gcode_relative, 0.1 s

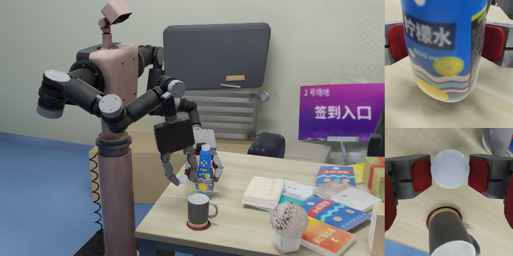R 402 -162 109, 13 11 -99, 77 61 17, 32. L 472 -85 91, 42 -77 -47, -88 -48 0, 53. Camera 993 -1679 931, -32 88 -34, 94 34 0

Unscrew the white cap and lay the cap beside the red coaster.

T1 G91 G1 X-5.3 Y-16.2 Z-20.2 A-0.4 B0.3 C-3.7 S31.2
T2 G91 G1 X0.0 Y0.0 Z0.0 A0.0 B0.0 C0.0 S4.2
